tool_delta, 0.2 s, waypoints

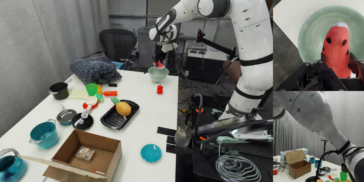R 174 546 1112, 1 100 1, -76 1 -65, 43. Camera 686, 0 58 81, 100 0 0

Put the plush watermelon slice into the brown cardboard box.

R502502495498501500460
